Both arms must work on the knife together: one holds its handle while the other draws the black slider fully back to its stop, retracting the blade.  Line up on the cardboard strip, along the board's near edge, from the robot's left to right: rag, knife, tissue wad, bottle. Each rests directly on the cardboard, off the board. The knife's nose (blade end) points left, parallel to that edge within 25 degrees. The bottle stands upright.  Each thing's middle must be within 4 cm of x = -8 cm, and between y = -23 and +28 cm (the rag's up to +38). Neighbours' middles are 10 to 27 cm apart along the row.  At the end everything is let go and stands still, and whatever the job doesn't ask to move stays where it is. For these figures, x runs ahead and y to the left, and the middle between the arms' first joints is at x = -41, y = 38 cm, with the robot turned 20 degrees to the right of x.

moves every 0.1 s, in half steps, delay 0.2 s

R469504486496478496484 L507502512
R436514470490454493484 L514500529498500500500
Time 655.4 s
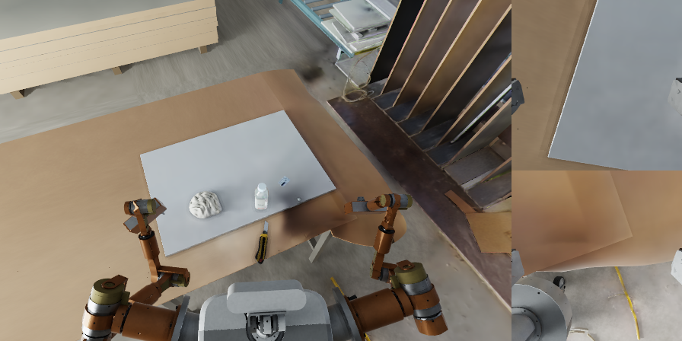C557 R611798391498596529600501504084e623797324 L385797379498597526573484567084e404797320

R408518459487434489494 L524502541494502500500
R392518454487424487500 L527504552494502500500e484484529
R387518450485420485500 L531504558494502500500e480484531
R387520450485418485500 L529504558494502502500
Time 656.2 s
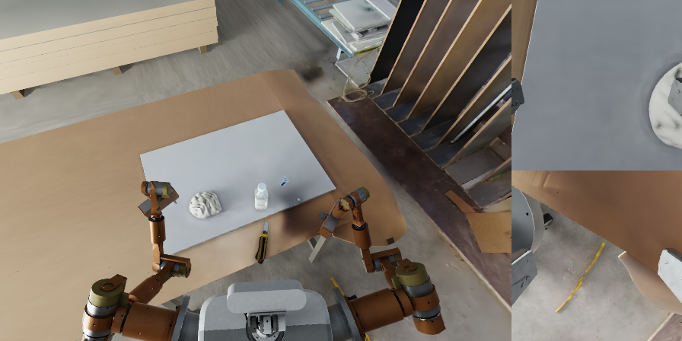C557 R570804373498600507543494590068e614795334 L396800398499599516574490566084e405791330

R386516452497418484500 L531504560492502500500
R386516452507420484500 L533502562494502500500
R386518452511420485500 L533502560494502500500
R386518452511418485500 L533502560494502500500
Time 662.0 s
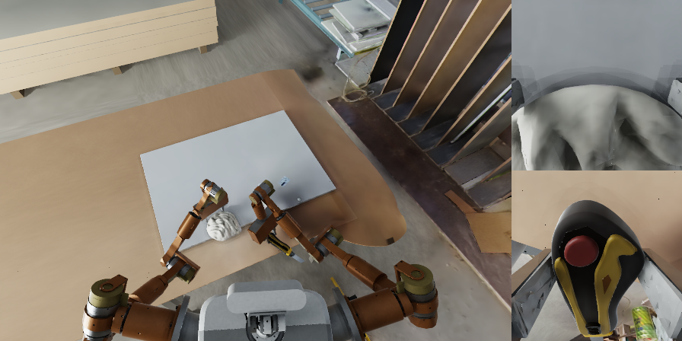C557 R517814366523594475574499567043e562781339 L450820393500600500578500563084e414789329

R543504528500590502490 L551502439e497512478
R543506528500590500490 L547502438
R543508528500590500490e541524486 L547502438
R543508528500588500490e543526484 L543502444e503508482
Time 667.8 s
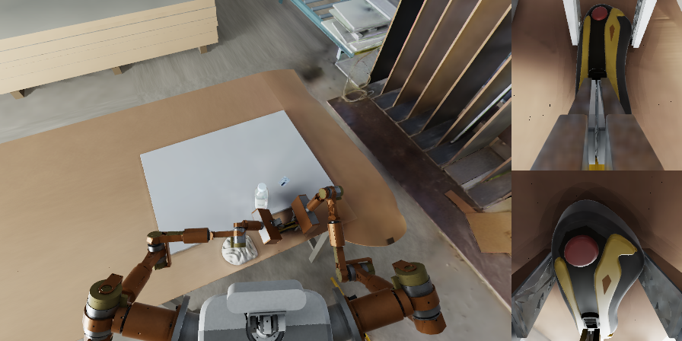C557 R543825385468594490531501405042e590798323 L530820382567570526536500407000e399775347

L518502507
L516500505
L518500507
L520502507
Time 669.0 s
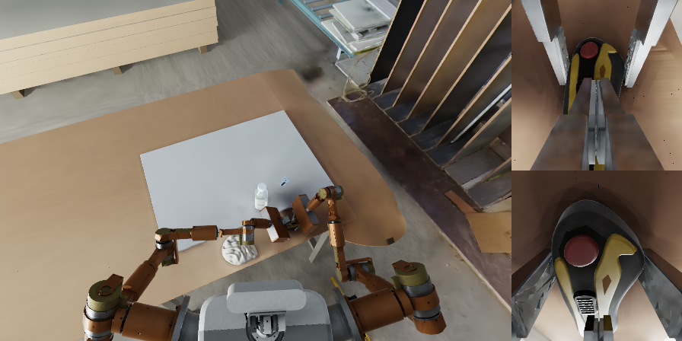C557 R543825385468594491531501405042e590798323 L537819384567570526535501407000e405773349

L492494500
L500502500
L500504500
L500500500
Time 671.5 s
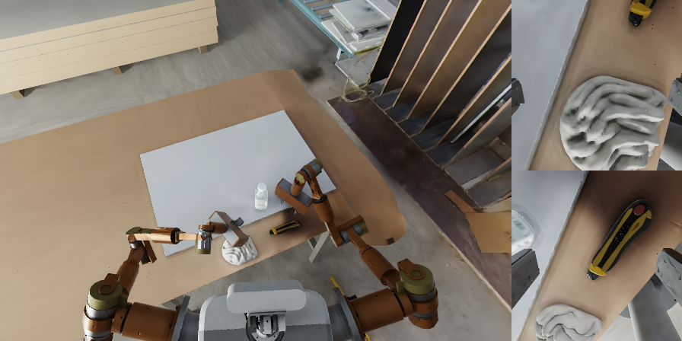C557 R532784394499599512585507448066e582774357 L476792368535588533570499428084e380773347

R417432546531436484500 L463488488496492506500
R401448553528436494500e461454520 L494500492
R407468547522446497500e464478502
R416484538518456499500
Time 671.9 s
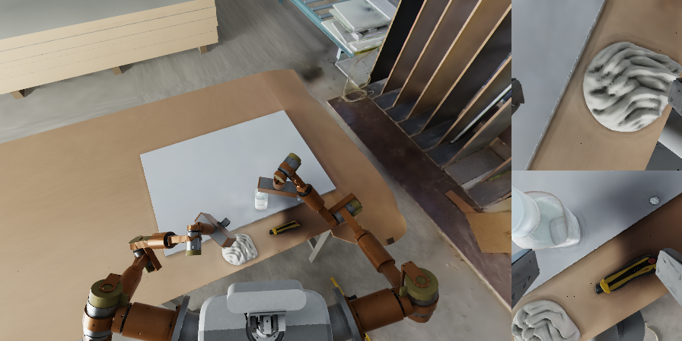C557 R515769403500593536600501495066e575760368 L467789364528591531574500433084e382778343

R455494520510478501500 Le507510490
R490500505 Le507510490
hold
hold
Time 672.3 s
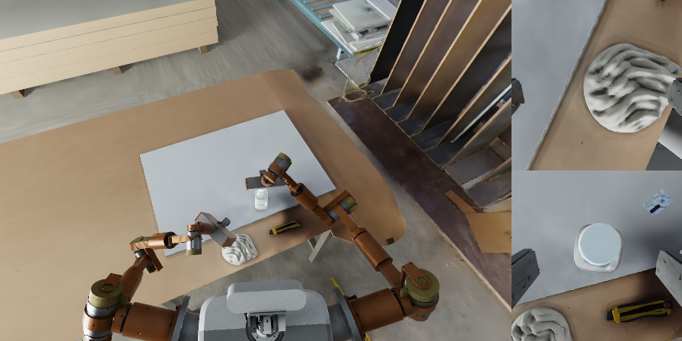C557 R504767408493590542599500514066e571757368 L467789364529590532574500433084e383779342

hold
hold
R502530504
R501558510
R501560514
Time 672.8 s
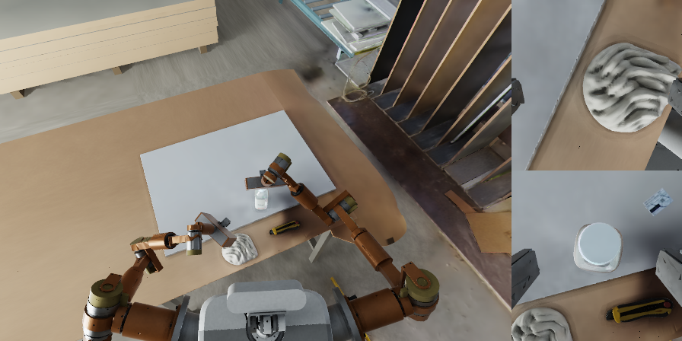C557 R504768408493590543599501515066e572758367 L467789364529590532574500433084e383779342

R501550518e499536474
R499534514e491528473
R498522506
R500510502
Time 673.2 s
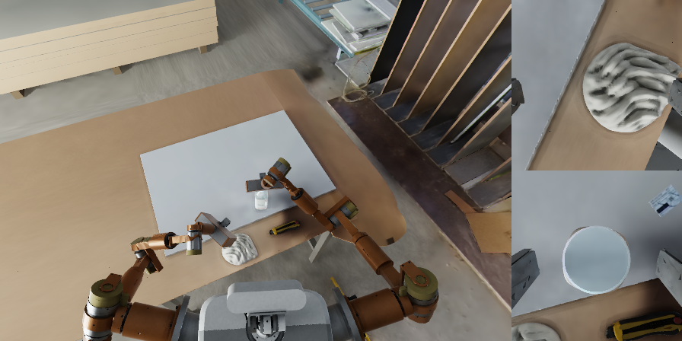C557 R504779412494590542599500514066e573764364 L467789364529590532574500433084e383779342

hold
hold
hold
hold
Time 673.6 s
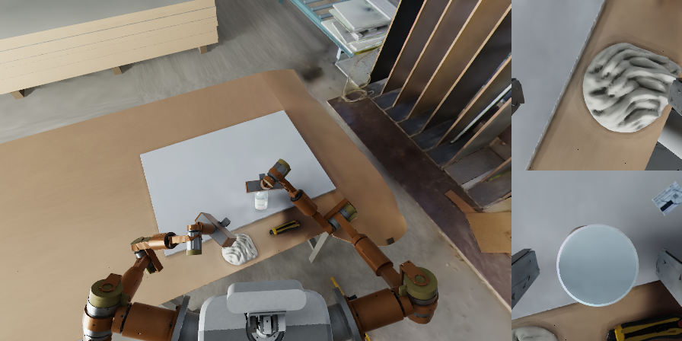C557 R504780412494590543599500514066e573765363 L467789364529590532574500433084e383779342

R500500500500498500460
R500500500500498500460
R500500500500500500460
R500500500500500500464
R500500500500500500464
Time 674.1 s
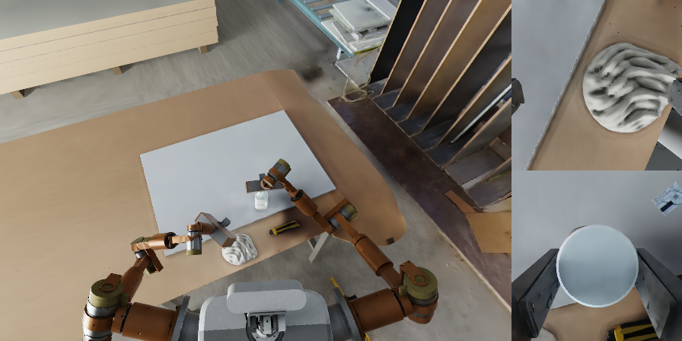C557 R504780412493590542599500515036e573765363 L467789364529590532574500433084e383779342

R500500500500500500464
R520470499
R542442500
R576456500
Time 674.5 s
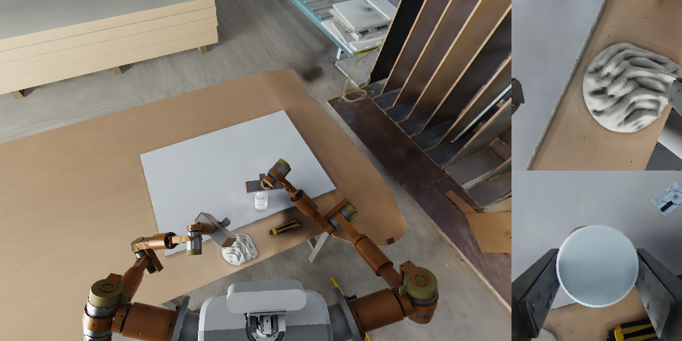C557 R506779411494591541599500514036e575765363 L467789364529590532574500433084e383779342

R600478499e554526499
R614496500e561538487
R612502498
R612504498
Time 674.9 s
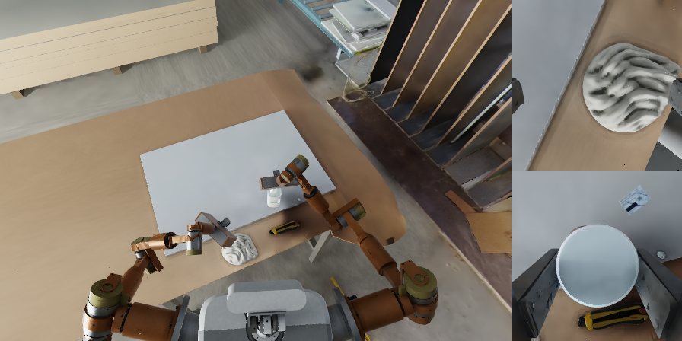C557 R525773411494591542599500515036e585767365 L467789364529590532574500433084e383779342

R612502500
R614502500
R614504498e573524480
R614504498e571522476
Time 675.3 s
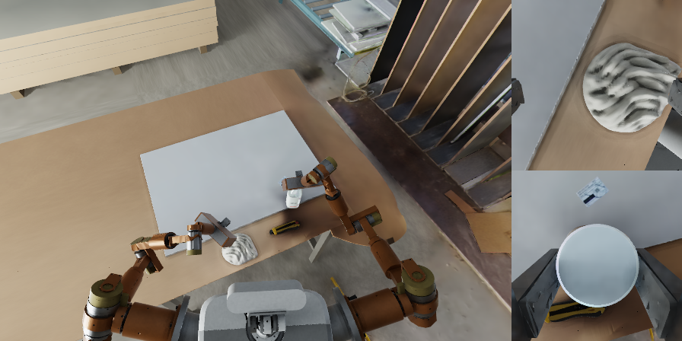C557 R548773411494591542599500515036e601773362 L467789364529590532574500433084e383779342

R612504498
R614504498
R612502498
R614502498
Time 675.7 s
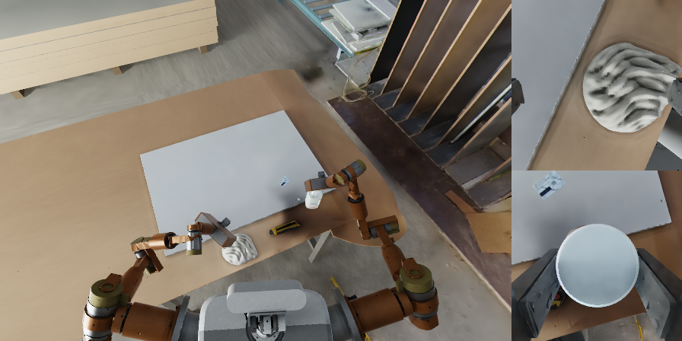C557 R572773410494591542599500515036e618777358 L467789364529590532574500433084e383779342

R614502498
R602516498
R588530499
R550546499
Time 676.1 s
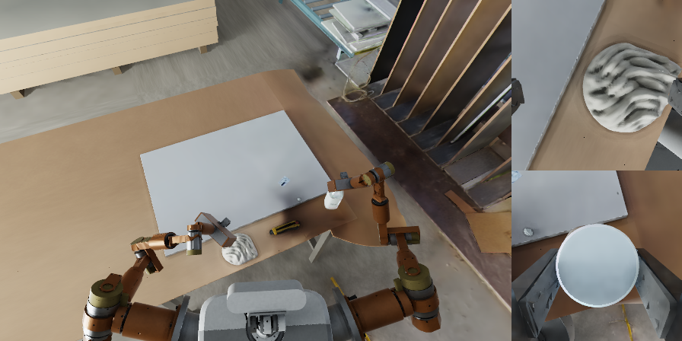C557 R594774410494590542599500515036e635778350 L467789364529590532574500433084e383779342

R518556499
R502542498
R500526498
R500510500
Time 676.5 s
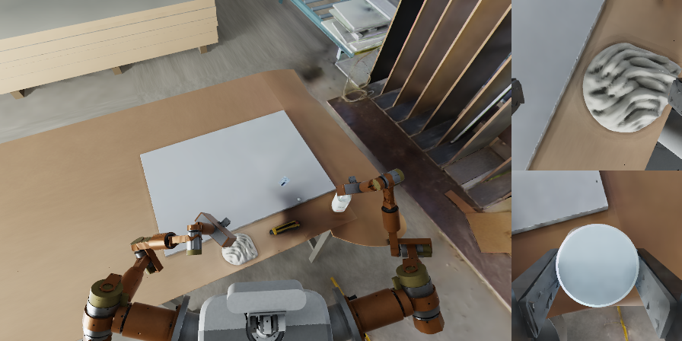C557 R601784410494591541599500514036e642782342 L467789364529590532574500433084e383779342

hold
hold
hold
R500500500500500498518
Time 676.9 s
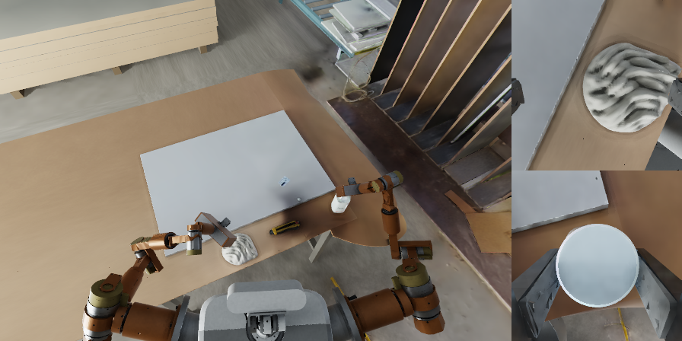C557 R601785410494590542599500514036e643783340 L467789364529590532574500433084e383779342

R500500500500500500518
R500500500500500500513
hold
hold
hold
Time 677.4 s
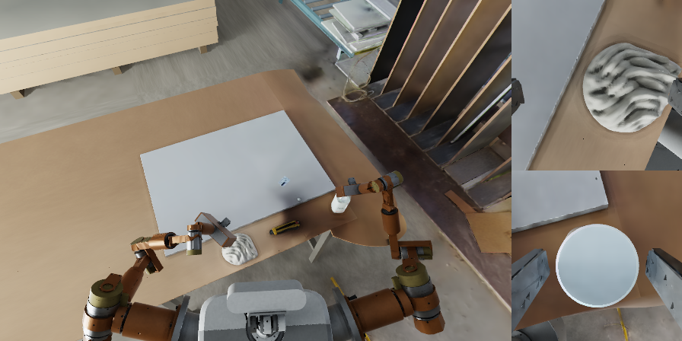C557 R601785410494590543599500514054e642782342 L467789364529590532574500433084e383779342

R496468496
R494436492
R452450505500500500500
R409480517496500500500
R391502522
R391512522496498500500
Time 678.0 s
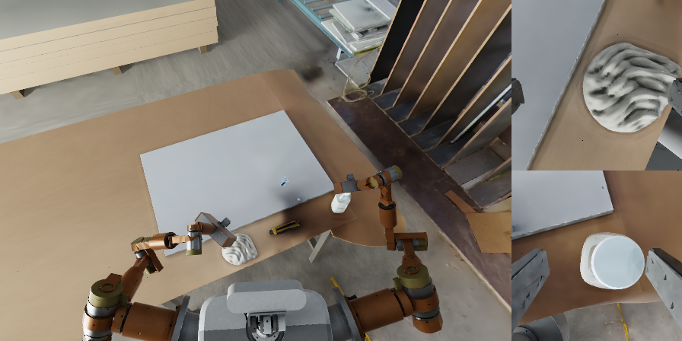C557 R591776410495591541599499514054e634779350 L467789364529590532574500433084e383779342

R397534516
R403552513496500500500
R420576504
R434588500496500500500
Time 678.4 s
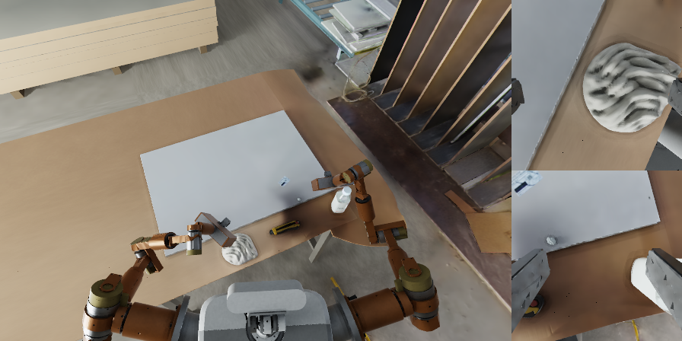C557 R570783414495592538599500514054e619780354 L467789364529590532574500433084e383779342

R444596497494498498500
R448600497
R458586496496500500500
R464572494e474526467
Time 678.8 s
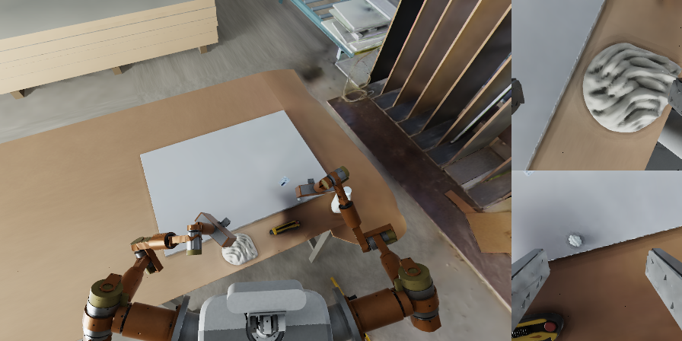C557 R557802415495593536599499515054e612786348 L467789364529590532574500433084e383779342

R480540497e481514479
R494512498
hold
hold
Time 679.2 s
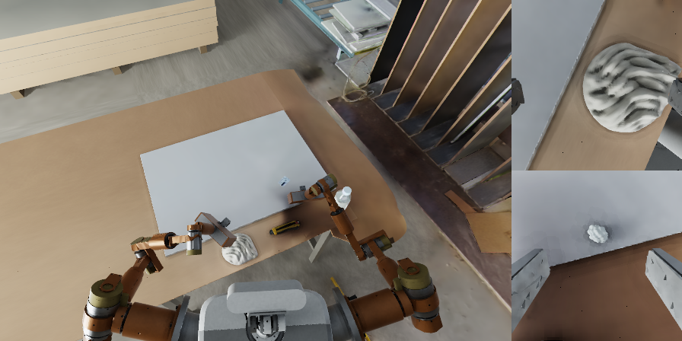C557 R553813414495594534599500515054e609790343 L467789364529590532574500433084e383779342

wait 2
R497520514500500500486
R496542528500500500486
R499542522498502500495
R499536514
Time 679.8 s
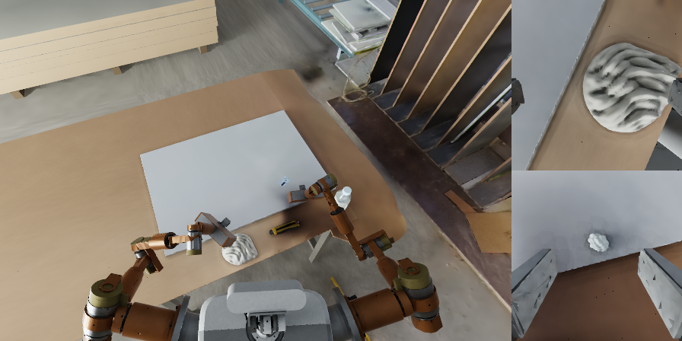C557 R552815418495594535599500515041e609790343 L467789364529590532574500433084e383779342

R498524508
R498516504
R500508502
hold
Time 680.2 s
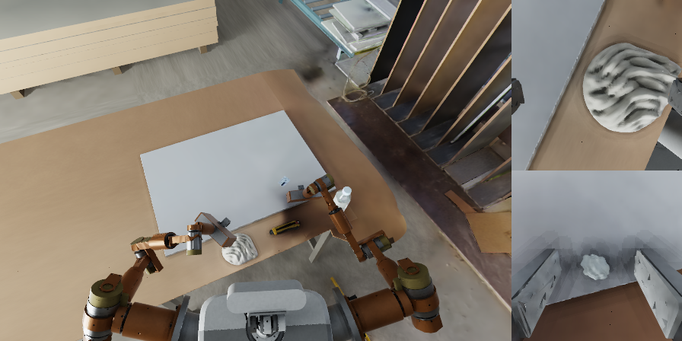C557 R552821420495594534599500514041e609791342 L467789364529590532574500433084e383779342

hold
hold
R500500500500500500465
R500500500500500500465
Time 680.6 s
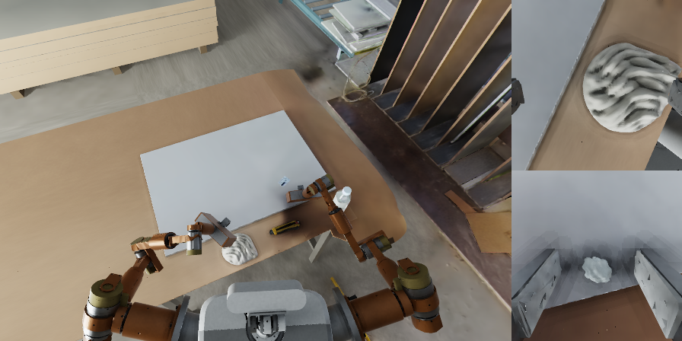C557 R552821420495594534599500514041e609791342 L467789364529590532574500433084e383779342

R500500500500500500485
hold
hold
hold
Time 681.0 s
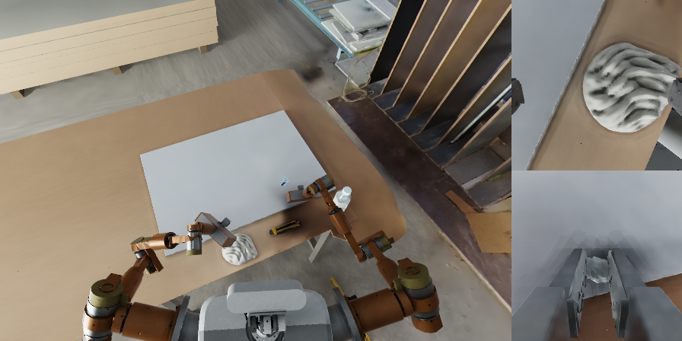C557 R552821420495594534599500514010e610791341 L467789364529590532574500433084e383779342

R509470482
R518444465
R538462432
R555492405
R557518403
R549528417
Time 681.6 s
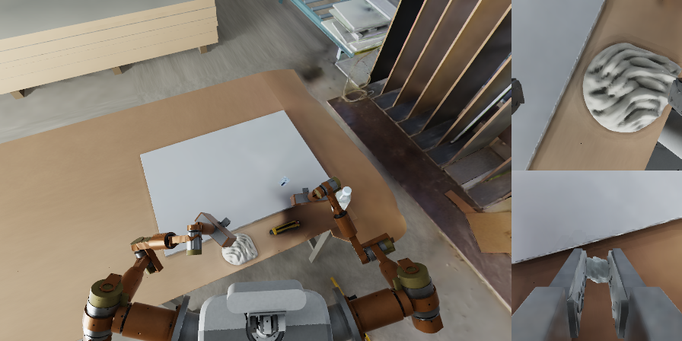C557 R559815406495594534599500514010e615793336 L467789364529590532574500433084e383779342

R529544451
R511556483
R502542496
R502524498
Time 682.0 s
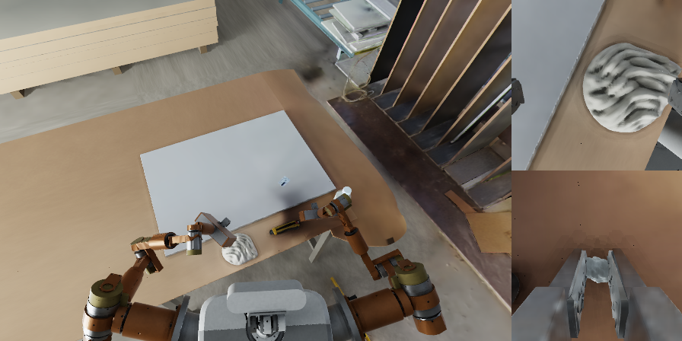C557 R565822396495594535599500514010e623798324 L467789364529590532574500433084e383779342

R500510500e495506488
Re494504492
hold
hold
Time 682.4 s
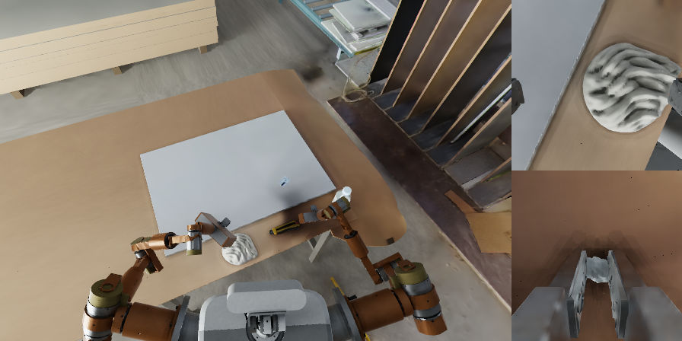C557 R565826395495594534599500514010e623799322 L467789364529590532574500433084e383779342

hold
R500500500502500500526
R500500500502500500526
R500500500500500500511
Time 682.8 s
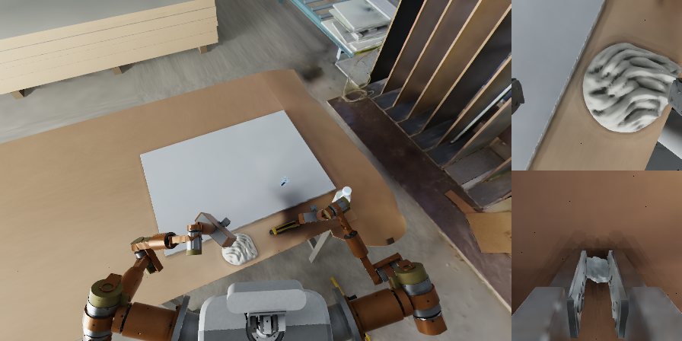C557 R566825396495594535599500514024e623799321 L467789364529590532574500433084e383779342

hold
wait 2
R501470490
R503440480
R501414482
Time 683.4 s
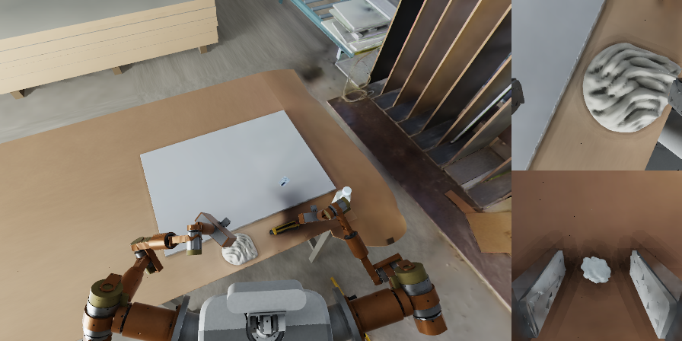C557 R566824394496594533599499514036e622799323 L467789364529590532574500433084e383779342

R499398484
R497406488
R497422490
R498458496
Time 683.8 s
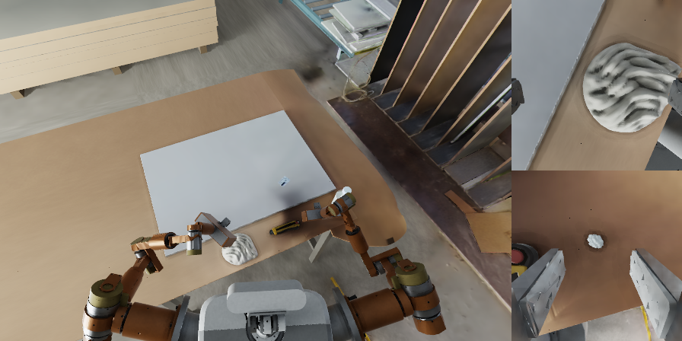C557 R566805390496594534599499514036e619796330 L467789364529590532574500433084e383779342

R498486500
hold
hold
hold
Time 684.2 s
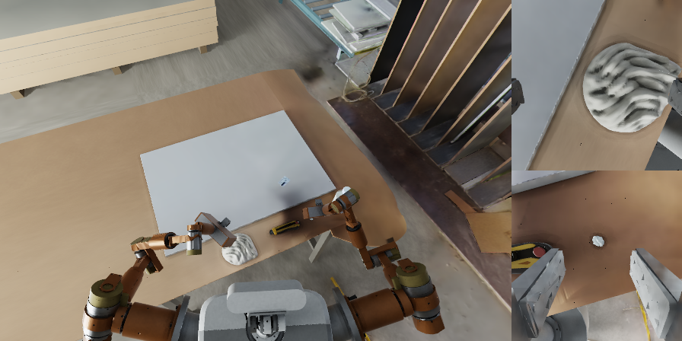C557 R566799390495594535599500514036e617794335 L467789364529590532574500433084e383779342

hold
hold
hold
hold
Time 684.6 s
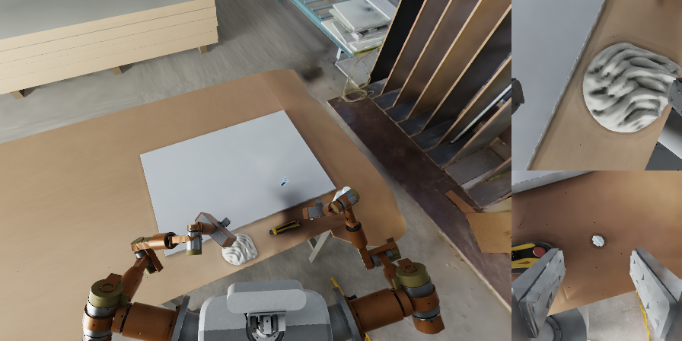C557 R566799390495594535599500514036e617794335 L467789364529590532574500433084e383779342

hold
hold
hold
hold
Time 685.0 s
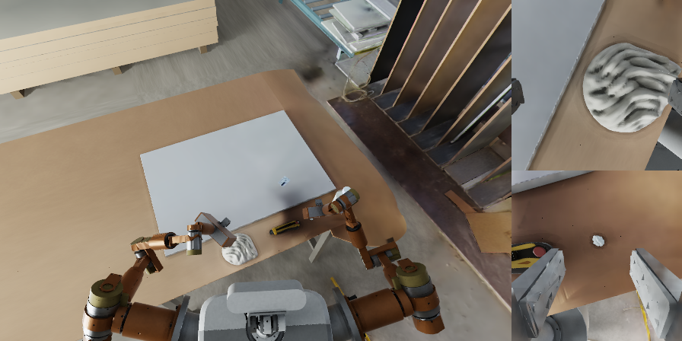C557 R566799390495594535599500514036e617794335 L467789364529590532574500433084e383779342

hold
hold
hold
hold
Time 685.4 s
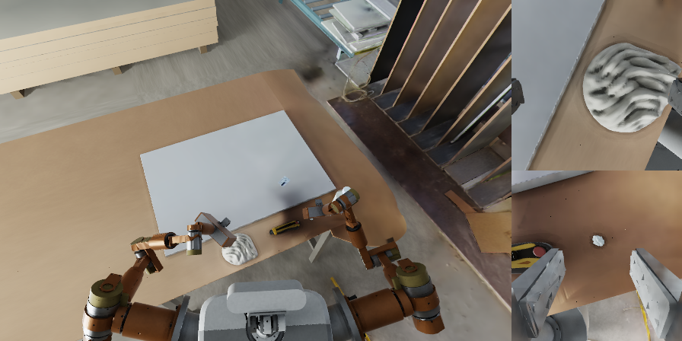C557 R566799390495594535599500514036e617794335 L467789364529590532574500433084e383779342

done
